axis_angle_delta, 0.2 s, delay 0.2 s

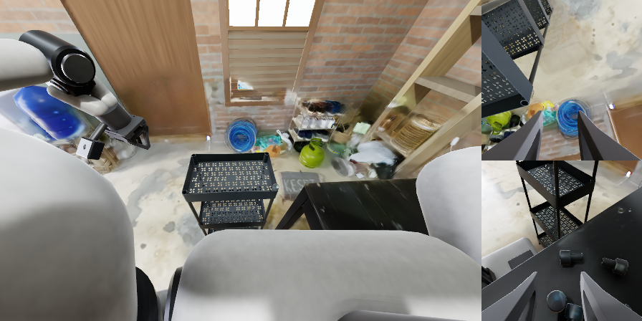R 146 -363 814, 48 74 -47, 84 -55 -1, 36. L 404 356 1032, 19 -7 -98, 36 93 0, 30. Base. Camera 64 61 1326, 69 -1 -73, 0 -100 2

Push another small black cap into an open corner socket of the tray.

right position: -0.4 -0.2 -0.2; rotation: -0.27 0.01 -0.96 1.4; gripper: 3.7
left position: 0.0 0.0 0.0; gripper: 3.2
base: 0.0 0.0 0.0
